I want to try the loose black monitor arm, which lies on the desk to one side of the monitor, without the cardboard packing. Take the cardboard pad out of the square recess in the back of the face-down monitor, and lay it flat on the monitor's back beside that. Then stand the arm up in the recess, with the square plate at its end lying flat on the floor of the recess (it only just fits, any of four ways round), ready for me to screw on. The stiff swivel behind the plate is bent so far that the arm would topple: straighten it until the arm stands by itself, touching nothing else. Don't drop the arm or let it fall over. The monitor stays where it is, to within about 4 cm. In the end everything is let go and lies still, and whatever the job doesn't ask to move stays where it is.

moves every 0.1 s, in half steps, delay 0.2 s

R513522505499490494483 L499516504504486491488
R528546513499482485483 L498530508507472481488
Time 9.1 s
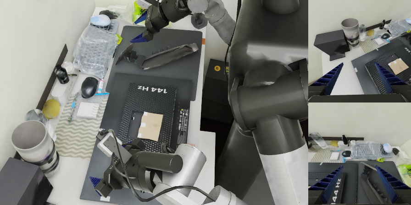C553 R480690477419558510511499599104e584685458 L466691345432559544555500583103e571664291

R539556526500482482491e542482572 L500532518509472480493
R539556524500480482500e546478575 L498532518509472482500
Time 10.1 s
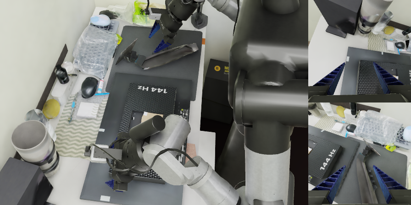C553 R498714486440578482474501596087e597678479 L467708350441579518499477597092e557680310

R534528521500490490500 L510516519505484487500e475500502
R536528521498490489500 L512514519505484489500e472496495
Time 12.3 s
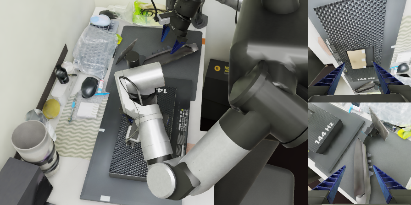C553 R512726494457586473457507590087e600671488 L494721394502599510405499530092e513671327

L506498518501492496500
L506498516501494496500
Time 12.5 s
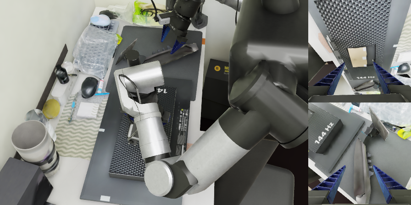C553 R512726494457586473457507590087e600671488 L495720396505599512404502527092e511669327

L507500514501494496500
L504500509501496496500e476474490
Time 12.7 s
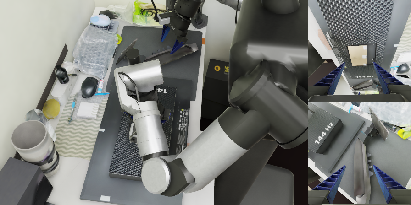C553 R512726494457586473457507590087e600671488 L496720397506599512403503524092e510668328

L504500509501496496500e471466485
L499500506500496498500
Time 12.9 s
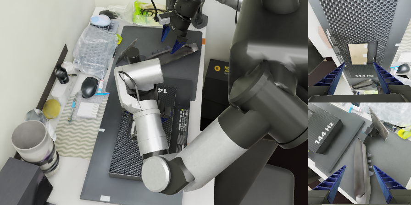C553 R512726494457586473457507590087e600671488 L497720399508599513403505522092e509668328

L504500509
L502500509500496498500e483478496
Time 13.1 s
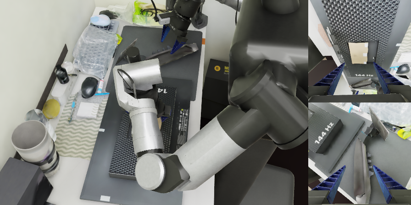C553 R512726494457586473457507590087e600671488 L497720400508599513402506520092e507665327

L502498507e483478494
hold
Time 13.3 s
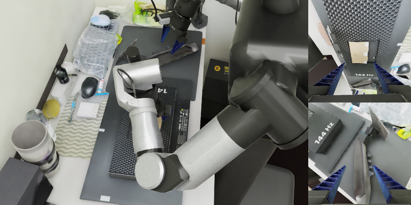C553 R512726494457586473457507590087e600671488 L497720401509599514402507519092e506664327

hold
hold
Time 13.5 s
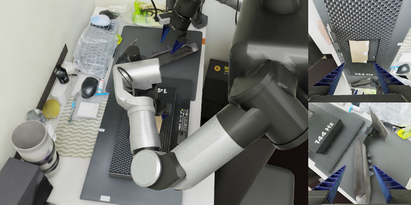C553 R512726494457586473457507590087e600671488 L497720401509599514402507518092e504662326

R495528495 L502530500
R488556491500498500500 L502560500
R490550489 L505556497
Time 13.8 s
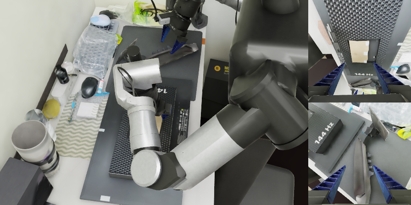C553 R512727494456586473457506590087e600672488 L497721401509599514402506519092e505662326

R489542493 L504538499
R485548492 L502532500e500498498
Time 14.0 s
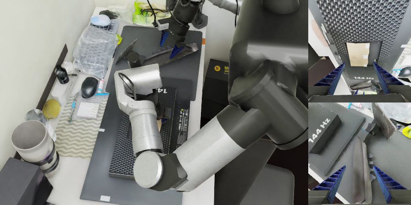C553 R511732493457586473457507590087e599673486 L497727401509599514402506519092e506664326

R488544491 L502524499e497496495
R490534491500498500500 L499512496
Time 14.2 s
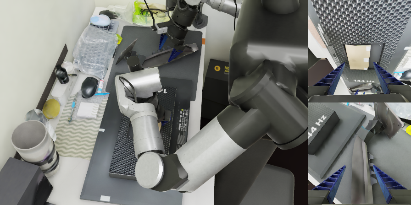C553 R510737492457586473457506590087e598674485 L498730402509599514402506519092e507665326

R493522496 L500506500
R495512497 L498506500
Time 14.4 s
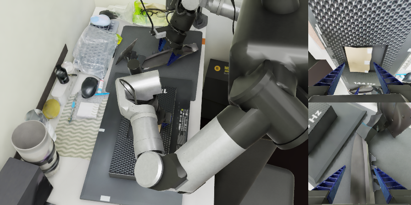C553 R509741491457586473456507590087e597675484 L498732401509599514402507519092e507665326

R496506499 L500506500
R497504497e502492511 L502506500
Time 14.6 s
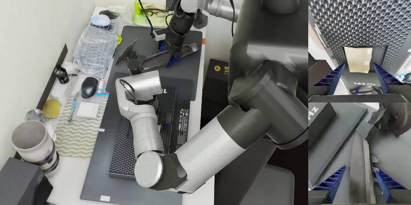C553 R509743491457586473456507590087e596675484 L498733401509599514402507518092e507665326

R498502500500500500460e502492511 L502504500500500500472
R502502500500498500460 L500502500500500500472
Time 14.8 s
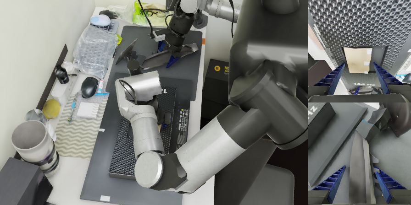C553 R508744491457586473456507590087e596675484 L498733401509599514402507518092e507665326

R500500498500498500460 L498502500500500500484
R500500498500500500460 L498502500500500500493
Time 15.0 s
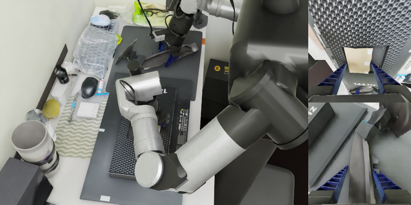C553 R508744491457586473456506590070e596674485 L498733401509599514402507518076e507665326

R500500498500500500460 L500502500500500500493
R500500498500500500460 L500502500500500500493
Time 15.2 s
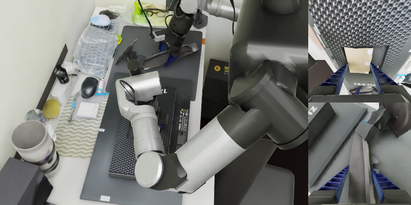C553 R508744491457586473456506589068e596674485 L498734401509599514402507519072e507665326

R500498500 L500498500
R500496500 L500492498
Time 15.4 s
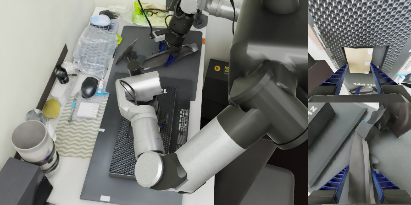C553 R508744491457586473456506589068e596674485 L498734401509599514402507519072e507665326

R500492498 L500486498
R500488500 L500480500
R496478501 L498476501
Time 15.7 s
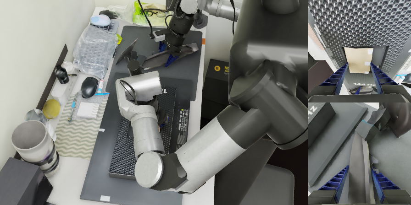C553 R508744491457586472456507589068e596675485 L498733401509599514402507519072e507665326

R491470504 L498474501
R484462506 L500476502
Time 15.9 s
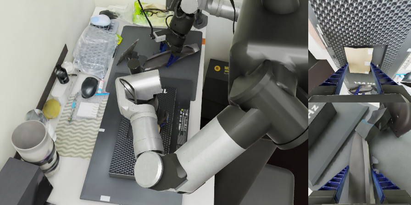C553 R510744490459587472456508589068e597674485 L498731401510599514402507518072e506664326

R484456506e502486519 L500476502e484480498
R485454504e502486519 L500478502e483478496
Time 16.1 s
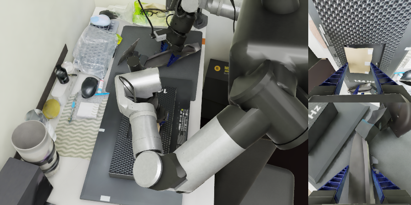C553 R510742490459587472456508589068e597674486 L498729401510599514402507518072e506663326

R485454503 L500480502
R485466503 L501488502
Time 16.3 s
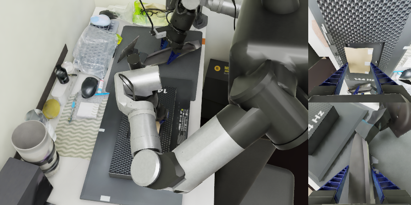C553 R510739490459587472456508590068e598673487 L498727401510599514402507518072e504661325

R484478506 L500494500
R485486504
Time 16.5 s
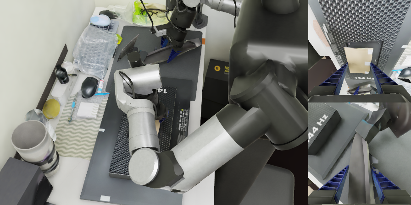C553 R510736490459587472456508589068e598672488 L498725401509599514402507518072e503660325

R485486504
R485486504
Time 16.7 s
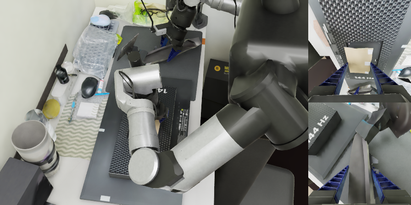C553 R510736490459587472456508589068e598672488 L498725401509599514402507518072e503660325

R485486504
R487488503
R491492502
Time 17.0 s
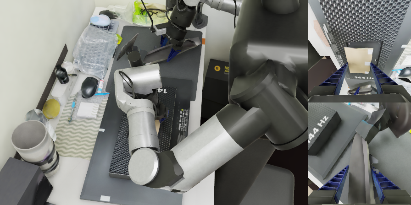C553 R510735490459587472456508589068e598672488 L498725401509599514402507519072e503660325

R496494501
R498496501
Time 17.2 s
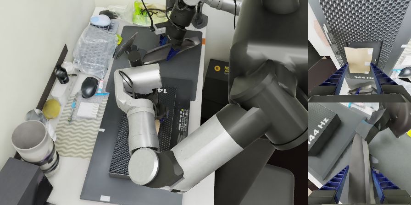C553 R509735491458586472456507589068e598672488 L498725401509599514402507519072e503660325

hold
hold
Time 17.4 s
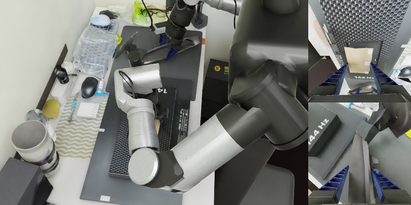C553 R508734491457586472456507589068e598672488 L498725401509599514402507519072e503660325

hold
R497496495496502499490 L494502472
R496492491494504499490 L489502442500498500490
R497492489495504497490 L488504429
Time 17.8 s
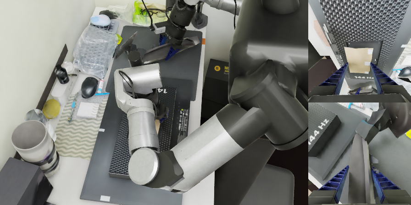C553 R508734490457586472456507590068e598672488 L497725400509599514402507519072e503660324

R500496492 L496502458500498500490
R497490485493504496490 L496502458500496500490
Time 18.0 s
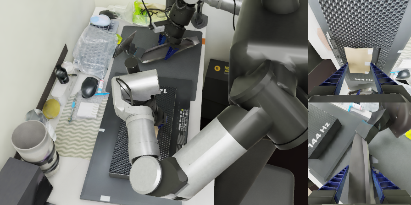C553 R508733490457586471458509590068e597672489 L496725393509599514402507518072e505658318

R497486479489508495490 L491502442
R492482475488508497490 L488506429500496500490
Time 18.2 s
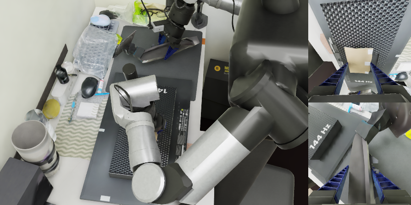C553 R507732489458586471459511591068e596672489 L495725389509599514402507517072e506657313

R496488485492506498490 L495504460
R493482478489508495490 L496506458
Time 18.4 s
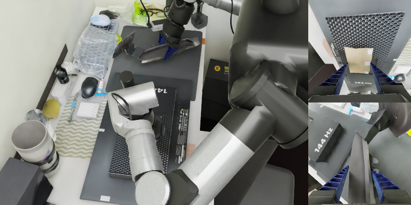C553 R507730487458585468462515591068e595672488 L494725382509599514401506516072e508655308

R492474467482514491490 L491508442502498499490
R487472462481512493490 L488510437
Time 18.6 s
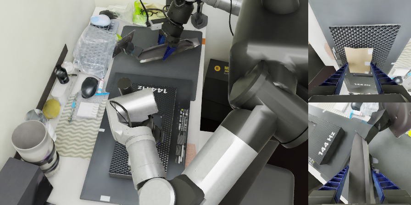C553 R506729485458584467465519592068e594672488 L494725377509599514401506515072e510653304

R487470460480516491490 L496520466
R485464451474520489490 L499532487
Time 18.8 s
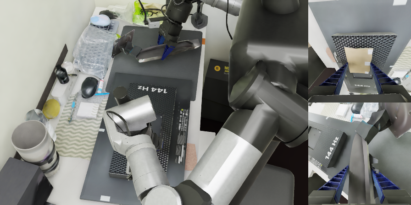C553 R505726482458583463471526592068e592673488 L492726371509598515401507515072e512651299

R481458444473520491490 L503524497
R484460447474520489490 L502514499
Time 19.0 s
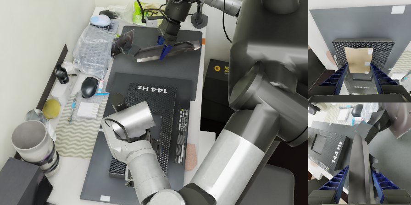C553 R503722477458582460479535591068e590673487 L492728368509598515401506514072e514651297

R486462447472518487490e486494507 L500506500500500500521e505512503
R484464447472520487490e489492510 L502504499498500500521
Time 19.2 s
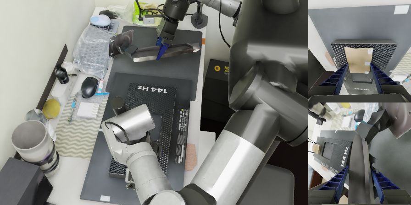C553 R501718472458579455488544589068e588674487 L492730368509598515401507514072e514652297

R486466447474520488490 L502502499500498500514
R487464443472518487490 L500500500
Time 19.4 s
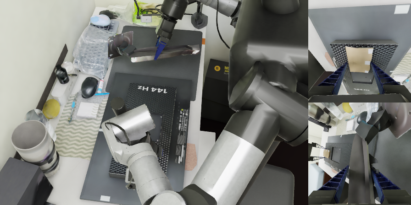C553 R499714467457576451498554584068e586674487 L492731368509599515401507514083e515652298

R487460445472518489490 L502482500
R486460449474520488490e494500501 L500462500
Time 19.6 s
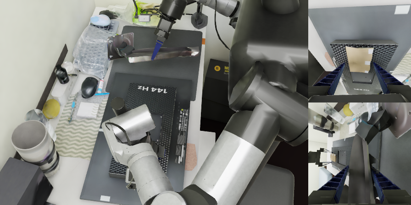C553 R498710461457573447508562578068e585674486 L492731368509599515401507513091e515652297

R489464452474516488490e495496505 L497442505500496498460
R488466456476514490490 L498432510503490497460
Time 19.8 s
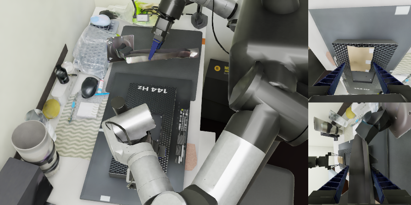C553 R496706456456569443517569571068e583675485 L492728368509598515401507513091e514652297

R492476467482512491490 L498444510504490499460
R489466462480512491490 L499462514506482493460
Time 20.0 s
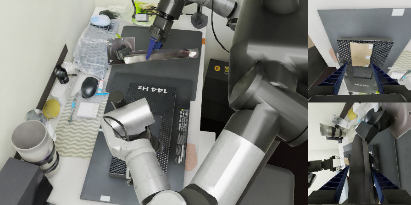C553 R495702452455566440524574563068e583674485 L493722369511598516401509511068e513649297

R486458457475516486490e488500497 L503468523507472487460
R485452451470516487490e488500497 L498470524510468486470
